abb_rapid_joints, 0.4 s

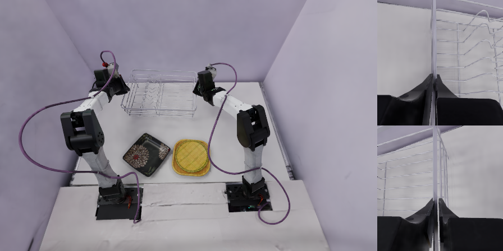R joints 24 119 95 -7 13 36, 549 -79 156, 85 14 -51, -9 -91 -40, 6. L joints 7 115 89 -7 17 -8, 559 320 157, 84 -20 -51, -5 -96 28, 4. Camera -123 1 852, 52 -3 -85, -3 -100 2
T_ROB_R: MoveAbsJ [24.1,119.4,94.9,-6.7,12.9,36.0], vmax, fine, tool0;
T_ROB_R: g_MoveTo 5.7;
T_ROB_L: MoveAbsJ [6.7,114.6,89.0,-7.0,17.0,-8.2], vmax, fine, tool0;
T_ROB_L: g_MoveTo 4.4;

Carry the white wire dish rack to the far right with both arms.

T_ROB_R: MoveAbsJ [14.8,114.5,86.8,-1.3,2.6,29.9], vmax, fine, tool0;
T_ROB_R: g_MoveTo 0.0;
T_ROB_L: MoveAbsJ [-3.5,111.9,84.4,-3.5,5.8,-14.1], vmax, fine, tool0;
T_ROB_L: g_MoveTo 0.0;
